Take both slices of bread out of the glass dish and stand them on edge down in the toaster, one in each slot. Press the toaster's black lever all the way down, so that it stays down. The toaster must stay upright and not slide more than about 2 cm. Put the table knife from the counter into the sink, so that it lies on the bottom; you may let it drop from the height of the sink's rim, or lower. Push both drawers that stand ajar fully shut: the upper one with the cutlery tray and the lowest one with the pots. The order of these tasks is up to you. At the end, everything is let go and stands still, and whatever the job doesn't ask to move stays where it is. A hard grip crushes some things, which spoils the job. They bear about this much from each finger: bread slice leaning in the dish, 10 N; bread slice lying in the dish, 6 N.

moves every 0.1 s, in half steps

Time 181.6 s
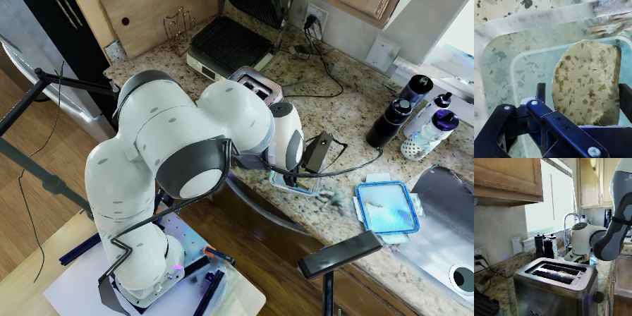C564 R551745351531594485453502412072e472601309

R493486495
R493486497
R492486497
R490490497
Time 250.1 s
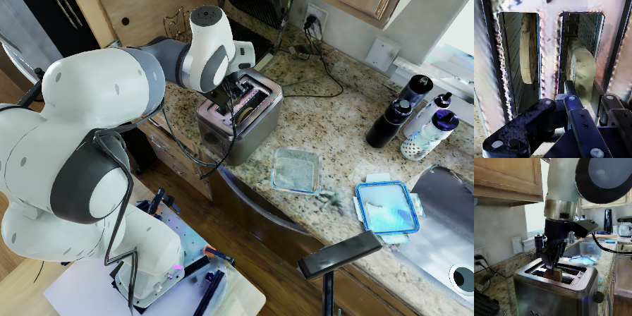C564 R492696401513598516423500564018e436590291

R500520500
R500516500500502500507
R500514500500502500507
R500512500500502500506
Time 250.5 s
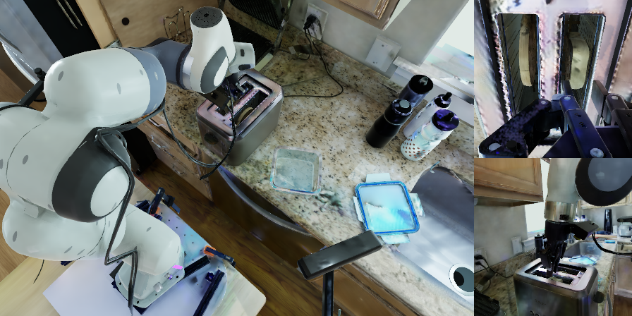C564 R492697401513598515423500564025e436590291

R500512500
R500510500
R500508500
R500504500
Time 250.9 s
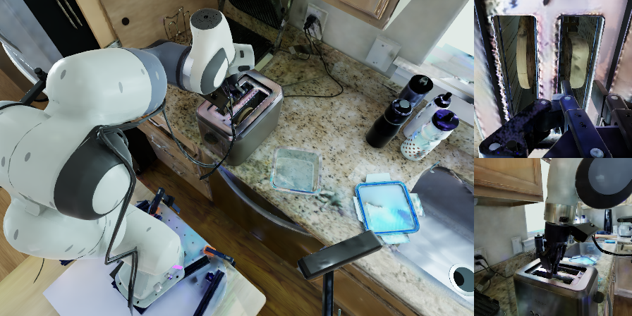C564 R492699402513598515424500564024e437590292

R502502498
hold
R504498497
hold
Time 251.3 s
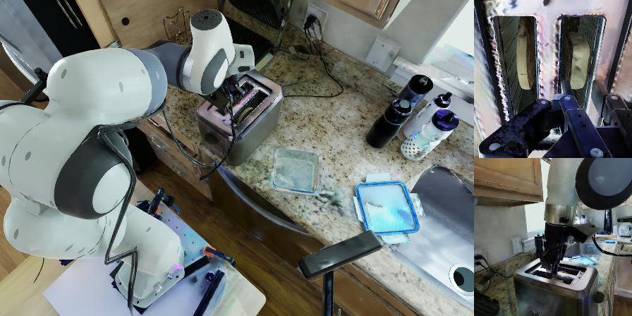C564 R492699401513598515424500565024e437590292

hold
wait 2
R500472498
R497446496
R489440477
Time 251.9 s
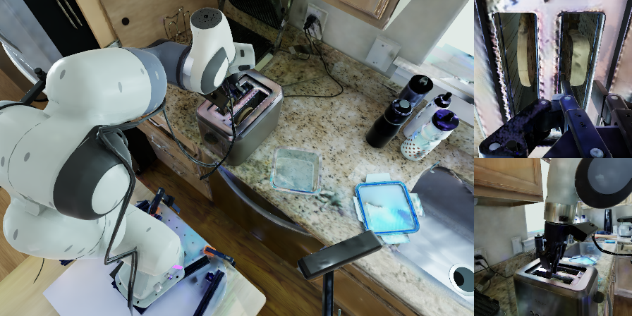C564 R493697402514598516424500565024e436590291

R480440456
R469458436
R460474421
R453488412500498500476
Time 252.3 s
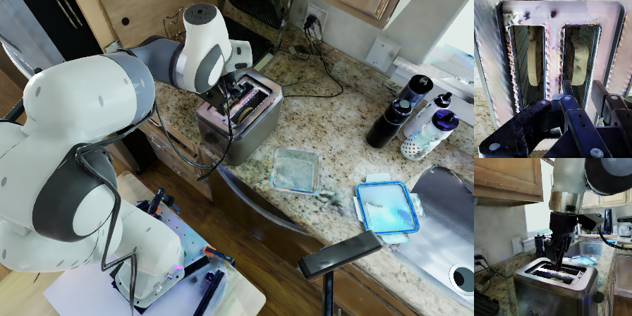C564 R490692396514598516424501565023e432590284

R451494410502498500476
R447492411504498499478
R445490415506498497493
R442488417508498497500
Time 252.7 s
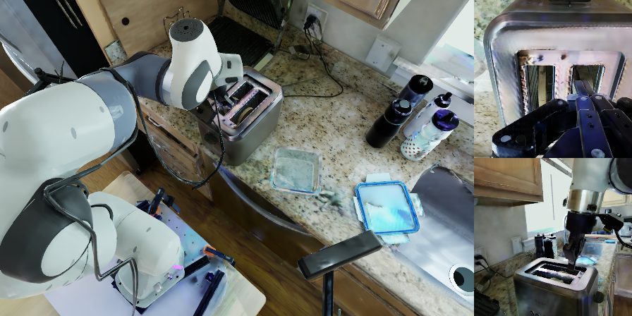C564 R485692385516597516424502565000e426591273

R440488420510498497500
R440488422510500497500
R438488422512500496500
R439496426512500496500
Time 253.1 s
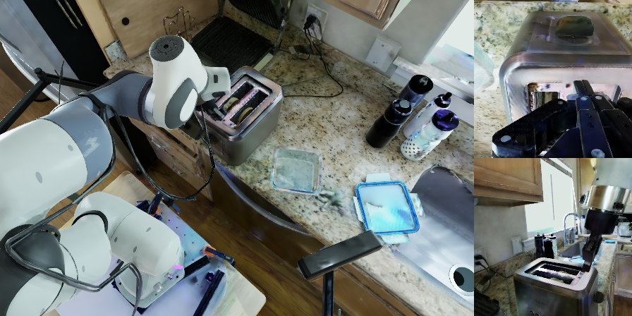C564 R479692376519596519424503565000e419596260

R437502426512500498500
R447524441510500501500
R458542458508500501500
R471558480507498503500
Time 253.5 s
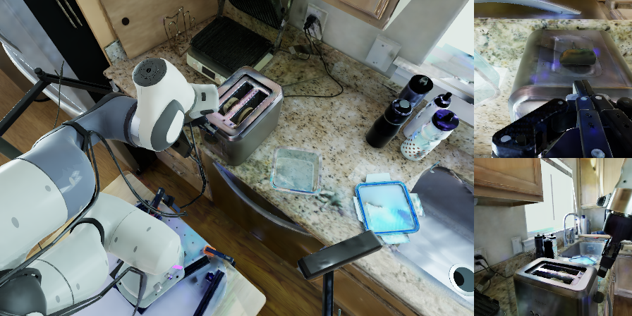C564 R475696367522595521424503565000e413602249

R482568499507498503500
R487568506505498505500
R490566512503500506500
R492564513501500506500
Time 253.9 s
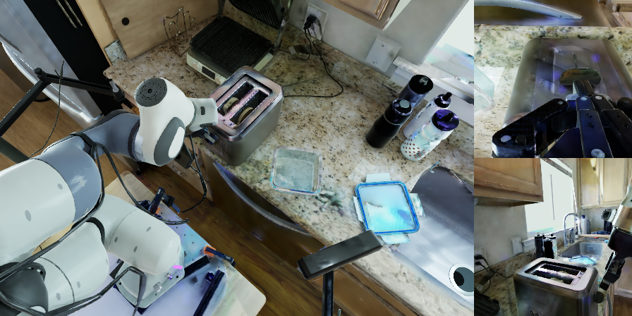C564 R474705367522594524423502564000e414601252

R494562515499500506500
R496564513
R497566508
R499568506
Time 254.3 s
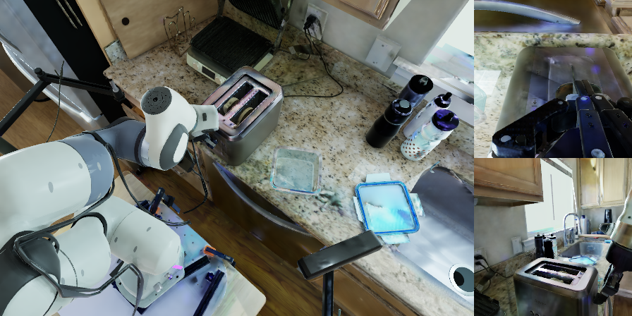C564 R473712368521595524423501564000e418597259

R499566504
R498556502e622476531
R492554501501502508500e611480528
R486548502501502510500
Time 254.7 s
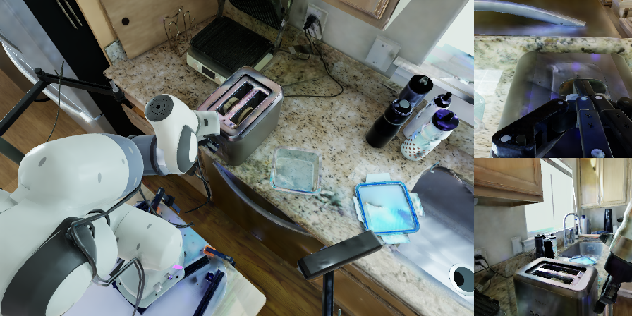C564 R475720368523594524423502564000e429593265

R488542502499502508500
R490534501
R492532501
R496530501
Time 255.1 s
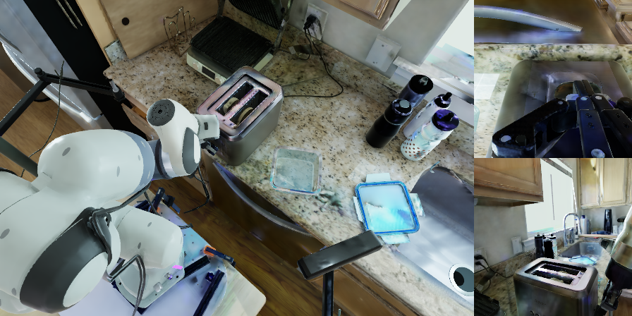C564 R473723368521595524423501564000e433592268

R498526500
R502526500
R504528499
R504526499
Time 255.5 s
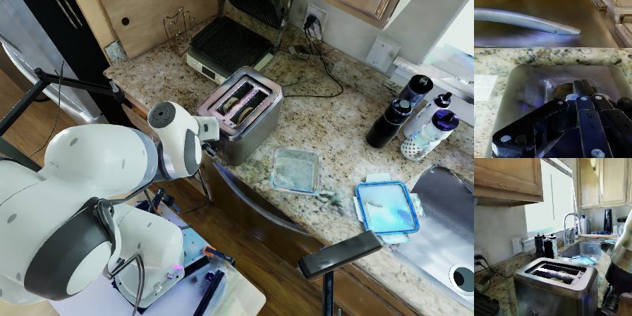C564 R473726369521595525423500564000e434591272

R504522499
R504516499e518496524
R504512499e516498516
R506510501
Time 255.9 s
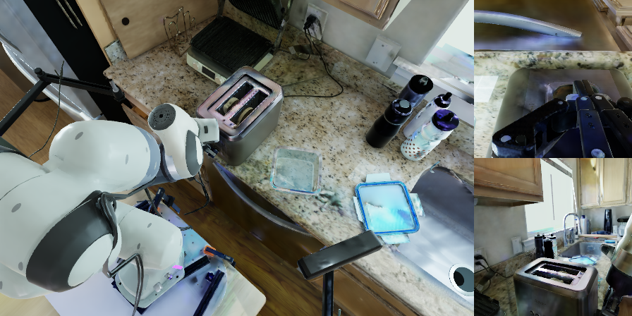C564 R473728368521595524424500564000e435590274

R505506503
R503504506
R503504504
R503504504
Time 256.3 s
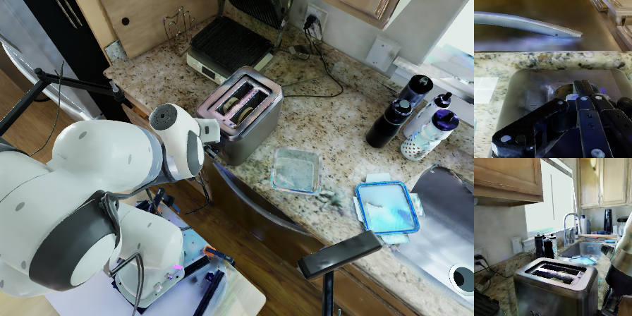C564 R473728368520595524424500565000e436590274

R503504504
R503504504
R503504504
R503504504
R503504504
R503504504
R503504504
R500476502
R498448498
R491426491
R479406483
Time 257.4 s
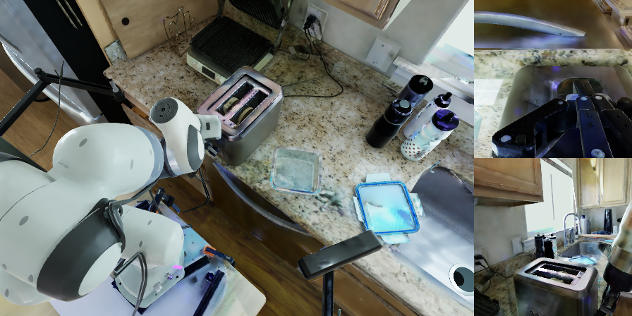C564 R474725368521596520425503566000e438592269

R475418481506496501500e547566321
R473438484508496503500
R476462487508498503500
R478482489507498503500e502528441
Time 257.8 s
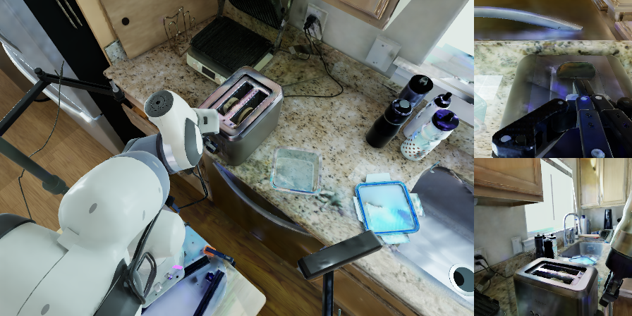C564 R473717367521595522424501565000e443597253

R480492489
R482494490
R487490492
R489486495
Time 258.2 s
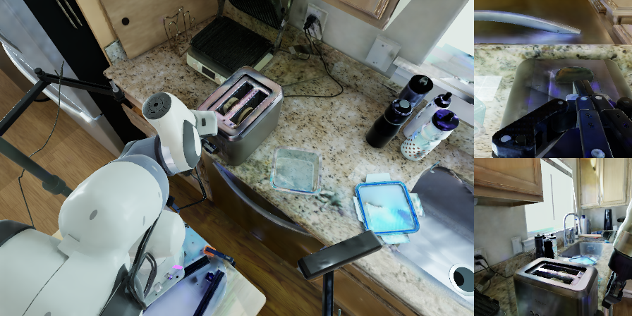C564 R472717366520595522424501565000e444598251

R492488497e494512475
R491494495e494508485
R491504493
R491512491e493496507
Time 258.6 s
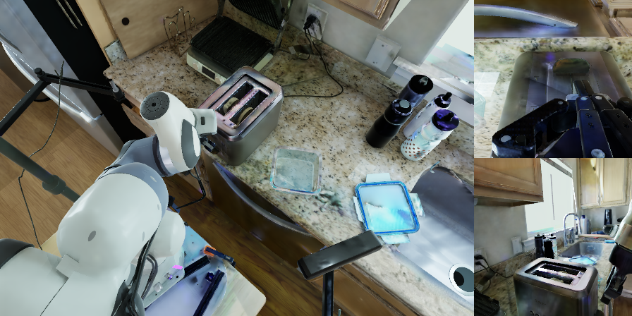C564 R472714367520595525424499565000e444600247

R493516491
R495518493
R495516493
R497512494
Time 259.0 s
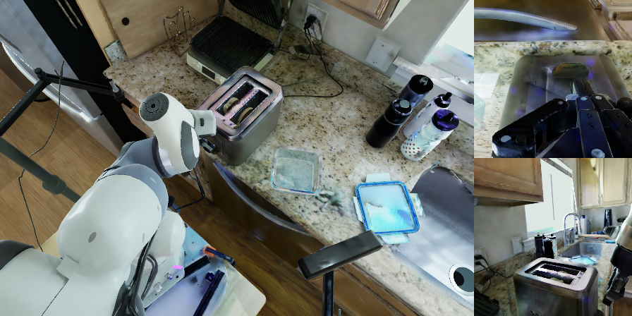C564 R471715366520595525424499565000e444600247

R500510498e492490517
R500508500e492490517
R502506502
R502504502
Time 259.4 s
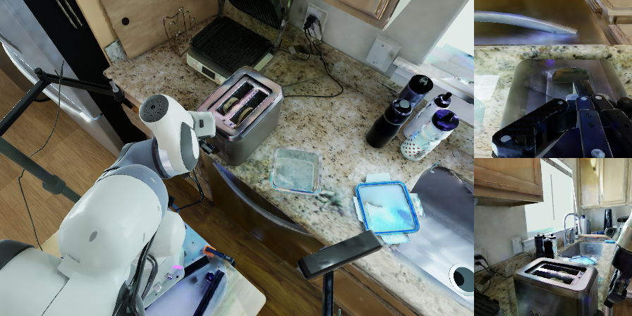C564 R470716365520595524424499565000e444600247

R505502503
R505498507e492492513
R505494507e492494511
R505492509
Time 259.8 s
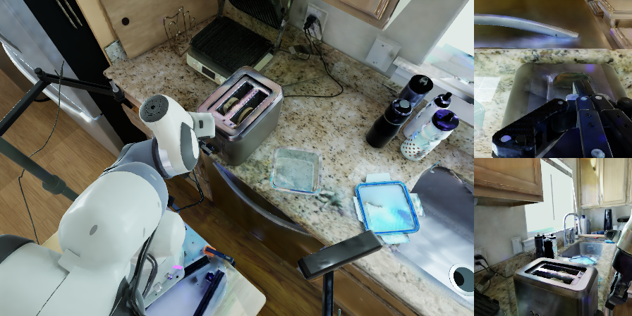C564 R470717365520595523423501564000e444600248

R507490509
R507488509
R507488509
R507490509e492498503
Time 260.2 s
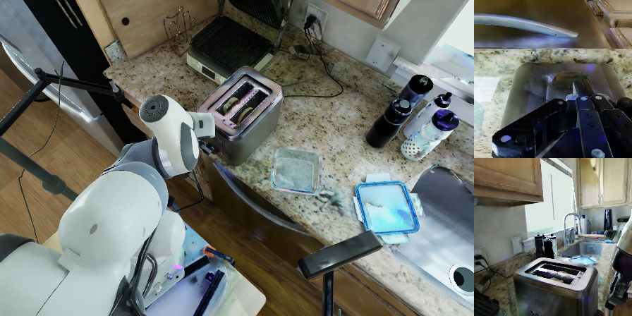C564 R470717365520595523423500564000e444599248

R507490509
R509490507
R509492505
R508494503
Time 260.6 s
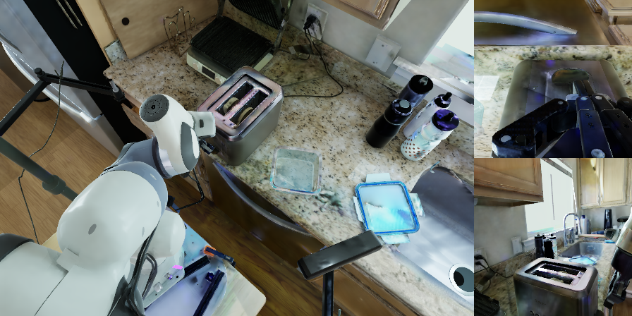C564 R470716366520595524424499565000e444599248

R504496501
hold
hold
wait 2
R513482492498500502500
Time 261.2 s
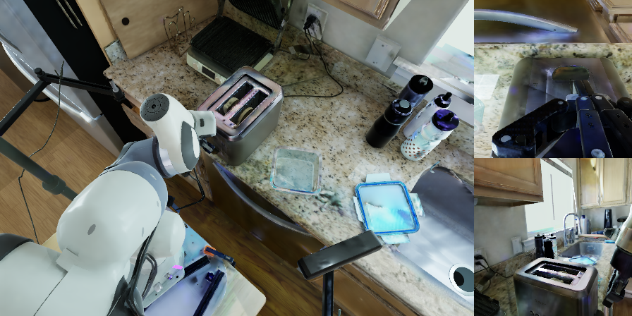C564 R471716366520595524424500565000e444600248

R526464484497500505500
R543434474497498510500
R552408466500498514500
R551392462504498516500
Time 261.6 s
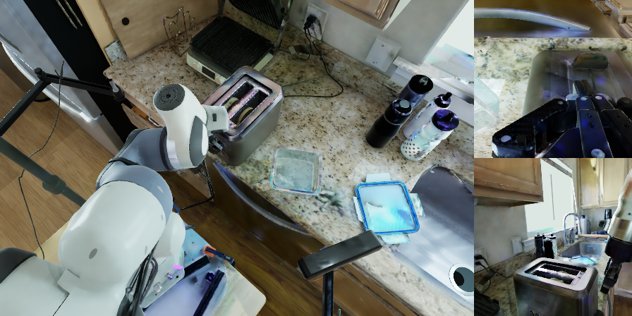C564 R479709363517597519424501565000e444603243

R547388461507498517500
R533404465506496515500
R526422468506496513500
R511452480503498510500
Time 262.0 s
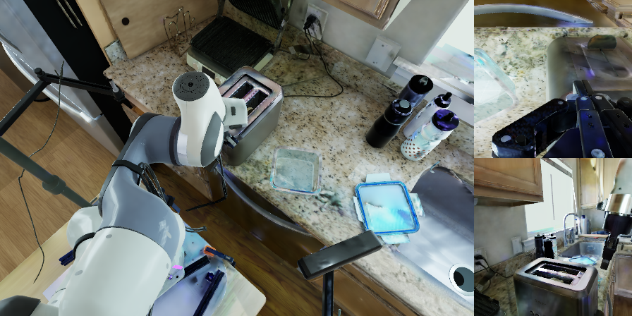C564 R487695358511597520423495564000e445611232

R500476488503498508500
R493492493e515522480
R489498495
R489496495
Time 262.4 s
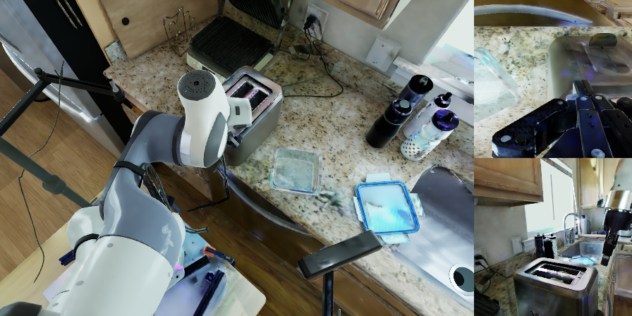C564 R488693357510597521423494564000e445613230

R488496498
R488494500
R492494499
R496494499
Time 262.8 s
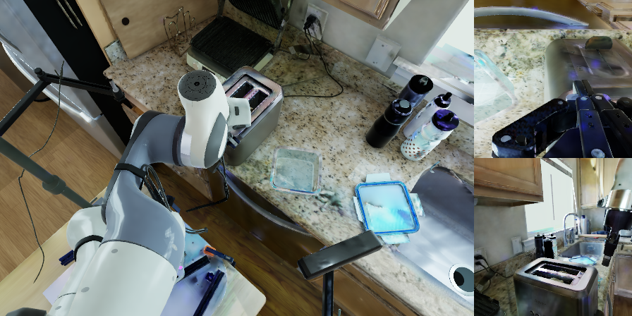C564 R486693357508597521423492563000e446614229

hold
hold
hold
R502506500
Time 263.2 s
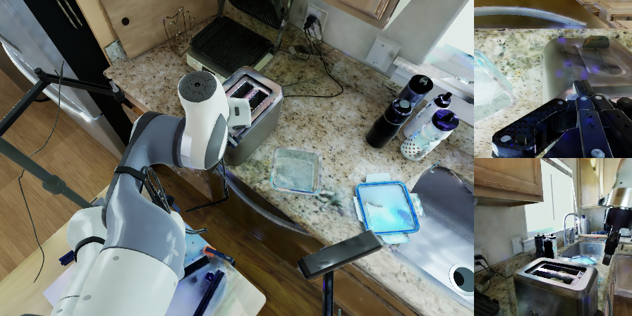C564 R486692357507597522423491563000e447615228

R502506500
R502506500
R502506500
R502506500
R502504500
hold
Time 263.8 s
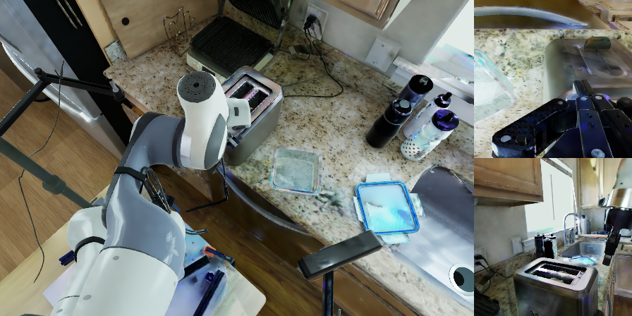C564 R486693357508597522422492563000e447615228

R504502501e497492507
R508502501e490486512
R518500497496498501500e481476521
R527500494494496501500e468464533
R541500492492492501500e454448549
